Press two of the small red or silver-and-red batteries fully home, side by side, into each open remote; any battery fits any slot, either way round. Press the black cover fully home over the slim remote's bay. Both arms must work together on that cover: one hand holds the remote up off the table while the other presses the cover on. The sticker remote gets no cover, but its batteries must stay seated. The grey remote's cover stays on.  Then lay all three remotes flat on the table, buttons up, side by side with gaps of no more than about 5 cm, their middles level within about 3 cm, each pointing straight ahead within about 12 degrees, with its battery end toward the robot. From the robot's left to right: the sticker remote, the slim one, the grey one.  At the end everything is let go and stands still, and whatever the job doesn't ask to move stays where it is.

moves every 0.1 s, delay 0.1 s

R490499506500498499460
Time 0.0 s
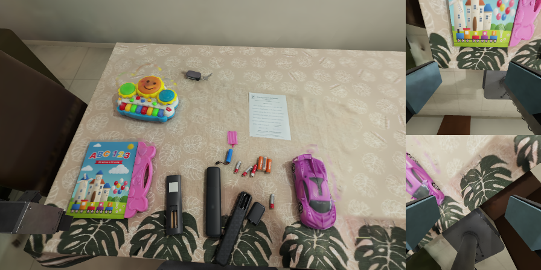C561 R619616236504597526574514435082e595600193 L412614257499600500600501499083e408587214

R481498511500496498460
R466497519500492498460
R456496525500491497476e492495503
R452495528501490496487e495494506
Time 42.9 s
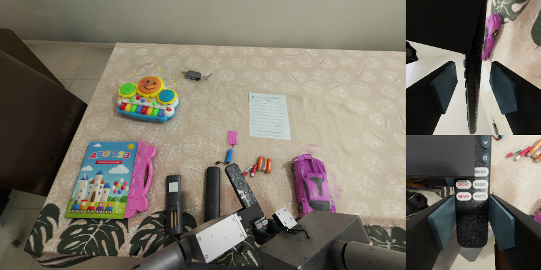C561 R532613254463591520587526543038e604583214 L528612263587526543473596498042e408597204

hold
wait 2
L490497495
L480494490
R499512498500506497490 L474495487492498496518
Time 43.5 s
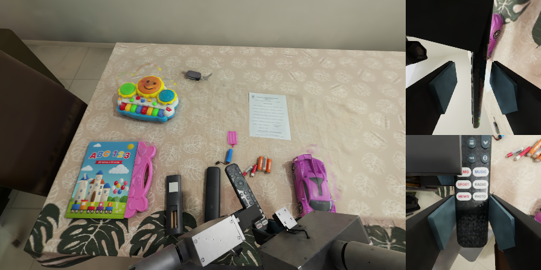C561 R532613254463591520587526543038e604583214 L525610262587525543473596499042e405597203

R499524497499511494490 L472493486483495492518
R497529494499512492490e488504494 L474494488472492486507
R498529495499513492490e487502495 L478494489464490482500e489511473
R498528495500513492490 L480495490459488480500e496514469
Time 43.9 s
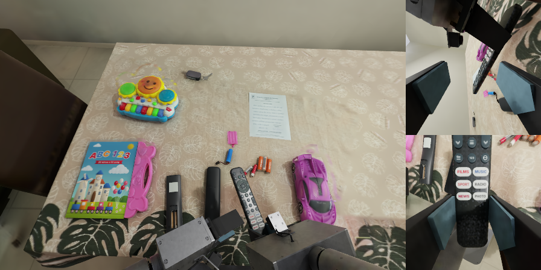C561 R532623253475594524594518528038e600585211 L514608257587525542490593465060e396598197

R498529495500513492490 L481494489456487477500
R497529494499513492490 L480498492458484478500
R497529494499514492490 L479501494460482481500
R497527495499510493490e485496498 L480508499464477485500
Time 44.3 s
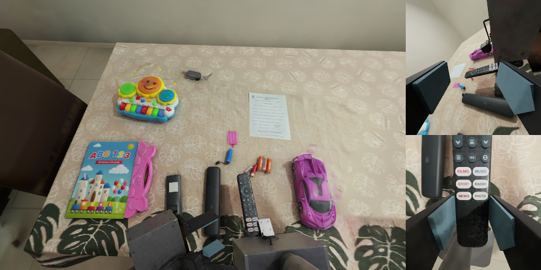C561 R532635251492596527600506507038e592586208 L505607254585526545527551419060e398605182

R498525496500507495490e491496501 L480514504468473490500
R501520500501504497490 L481522509473468496500
R500517499 L480528514476465502500
R500513499 L482530514476465504500
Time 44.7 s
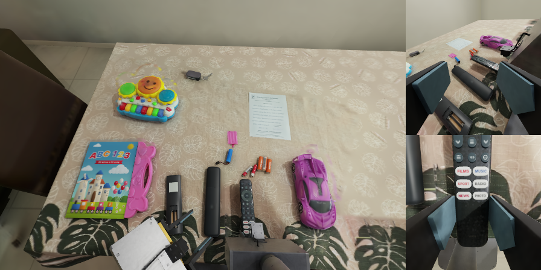C561 R531645250500596527600500497038e588586207 L496615257564543564566511426060e421611163

R500509500 L483528514477465504500e567486500
R500505500e504495507 L485525513480468503500e536490520
Re505493509 L485521513483473504500
R502499502500500500514 L488518511486478504500
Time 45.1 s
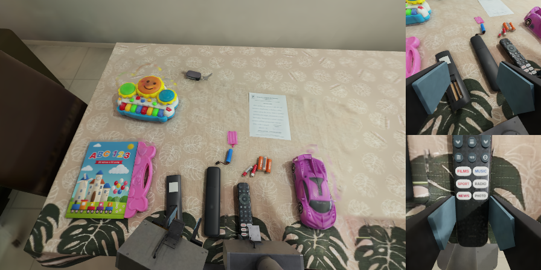C561 R530649249501597526600500498038e588586207 L488628262526570567594497466060e446607162

R501500501500500500512 L490513510489481503500e498495541
R500500500500500500509 L492510508492486503500e495495534
L494506507495491503500
Re503495506 L498503503497496501500
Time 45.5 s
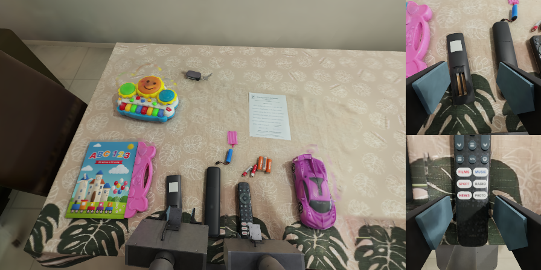C561 R531649249500597526600500498050e589585208 L484634265506580559600499492060e447604176

Re503495506 L500500501e497500506
R501499502 Le495501504
hold
hold
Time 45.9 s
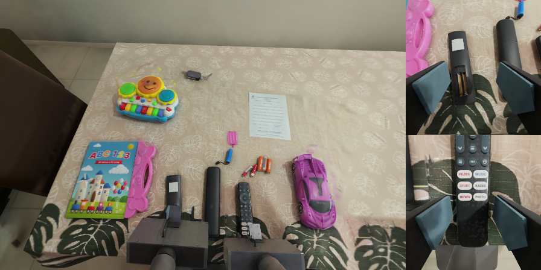C561 R531648250500596527600500498050e589584209 L483635266504582558600499494060e447604179

hold
hold
hold
hold
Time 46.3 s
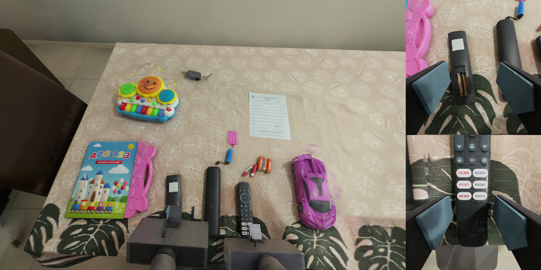C561 R531649250501597526600500498050e590584210 L483635266504582558600499494060e447604179

hold
R500488500501499500500
R501476500501498501500
R504472504508488504500 Le486502511
R509473508514479507500 Le482502515
R514478509517473509519 L499499502
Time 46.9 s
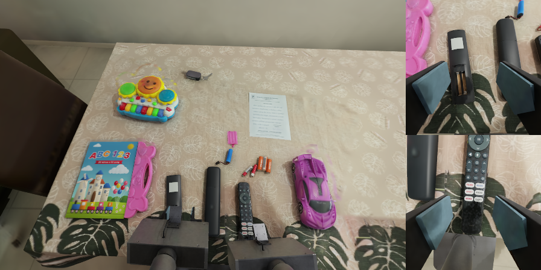C561 R531638251492594534599504511050e598584211 L484635265504582558600499494060e445604181

R516479510520470510519
R518480509521470509507 L511503500501499500500e491499513
R518481509520470509500 L521505501503499500500e494497515
R519481509520470509500 L530506502504501500500
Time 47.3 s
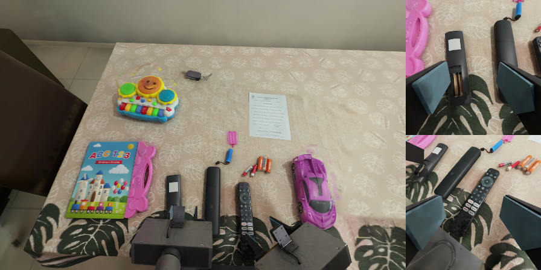C561 R536628255459576550582508556069e626585209 L487635266504581559600499495060e444603184

R520480509521470509500 L538509501504500500500
R520481510520471509500e557476482 L534508501503499500500
R520481510520471509500e545467494 L528507501503500500500
R519481511520472509500 L519508501
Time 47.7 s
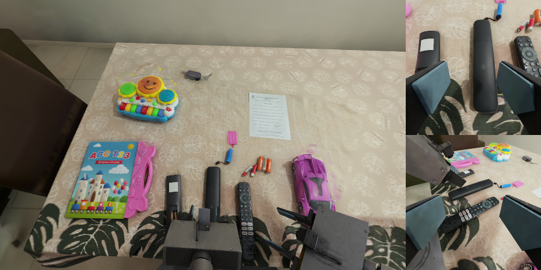C561 R541619257425552542546495588069e652576202 L501639266504578563600499494060e449601185

R519483511519473508500 L511509501
R516484510517477507500 L504510501
R514486509515481505500 L500512501
R508491505510485504500 L498508500
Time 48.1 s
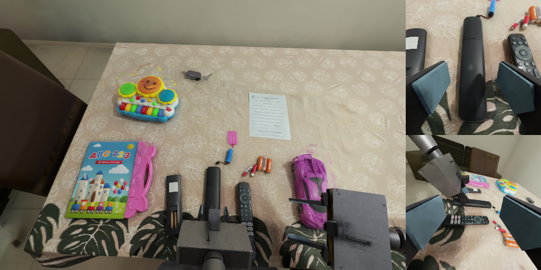C561 R548611260408532521513474596069e659562208 L506642267505576564600499494060e451599188

R506494505507490502500e492508502 L497503500
R502497502504495501500e496512496 L497502500
L497502500
L497502501
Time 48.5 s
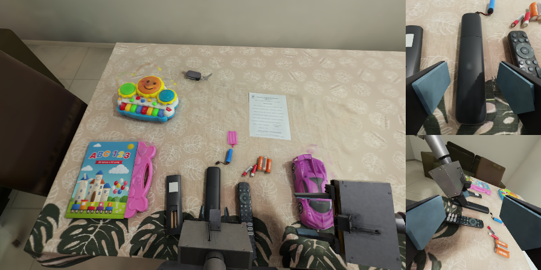C561 R551609262405528512502465594069e657562209 L506643266505576564600499494060e451599188

L498501501
hold
hold
hold
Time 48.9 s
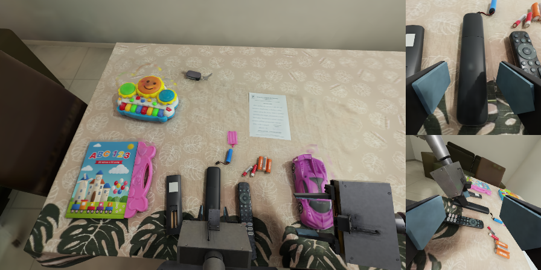C561 R551609262405528512502465594069e657562209 L506643267504576564600499494060e450600188

hold
L499506500
L499511500
L499513499
L500513499
L500508500
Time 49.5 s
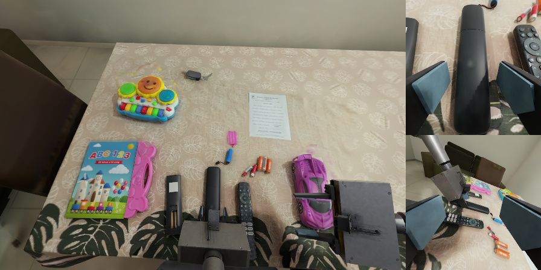C561 R551609262405528512502465594069e657562209 L506647267505576564600499494060e449600188

L499502500
L500500500501500500460e502501496
L500500500501500500460e503501496
L500501499500500500460
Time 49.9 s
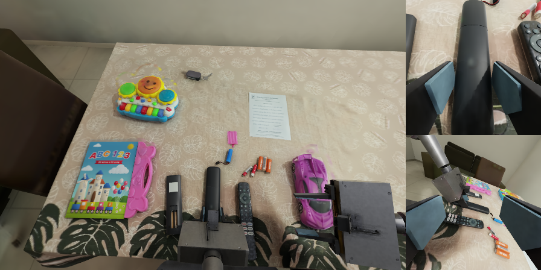C561 R551609262405528512502465594069e657562209 L506649267504576565600499495046e449600188

L500501500500500500460
L500500500500500500460
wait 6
L500488500
R499500500 L500477500
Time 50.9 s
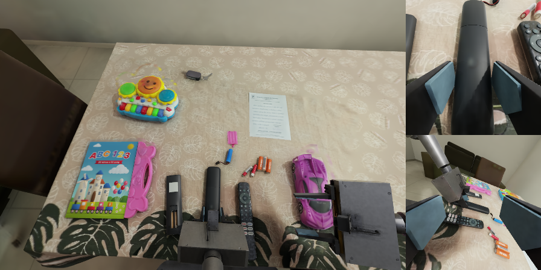C561 R550609262405528512502465594069e657562209 L505648267504576565600499495046e450600188

R498500500 L503472499494496492490
R498501501e498510495 L504470498489493486490
R498501501e498511495 L504474500490494486490
R497501500 L504481500490494486490
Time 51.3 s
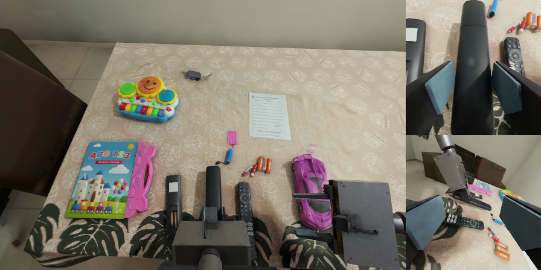C561 R550609262405528512501465594069e656564209 L506637265510582557599487501046e450598192

R497501500 L504481499487492484490
R497501500 L505478499485491481490
R497501500 L505478499485491480490
R497500501e497507497 L504479499485491480490e491494515
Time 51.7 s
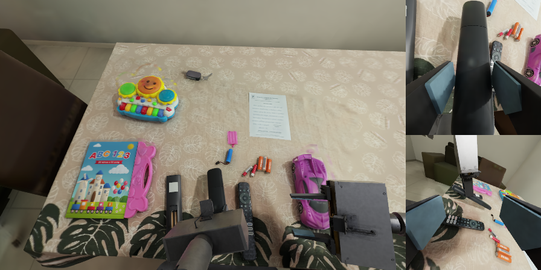C561 R548609262405528512501465594069e655565209 L508629264526588540592464518046e449595198

R497500501e497508497 L504482499487492483490e490495514
R497501500 L502485500490493487490
R498501500 L503485499487493484490
R498501500 L505484498484491480490e488498509
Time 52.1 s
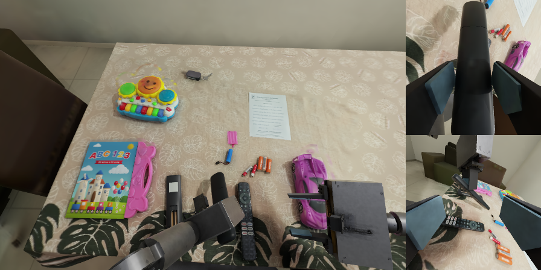C561 R547610262405528512501465594069e654567208 L510622263544586526578449537046e446594202

R498500500 L505484499484490480490e483500509
R498500500 L502487499485491482490
R498501501 L502490499487492484490
R498501500 L503493499489494486490e484504501
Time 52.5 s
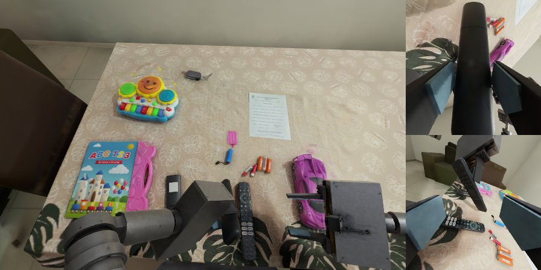C561 R547610262405528512501465594069e654568208 L512616262565575514555441559046e442594203

R498500500 L504491498486492483490e480506501
R498500500 L502489498483490480490
Re498506497 L504485498481489477490
R499501500e498506497 L505484497480489476490e490510486
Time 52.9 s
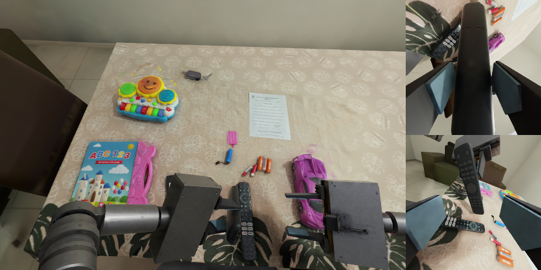C561 R546610262405528512501465594069e653568209 L514611261582557508530445578046e437597201

R488504502 L505486498483491479490e485510488
R477506503 L502490498486492484490
R476506502 L502492498489494488490
R479506501 L502494498492496491490e488506494
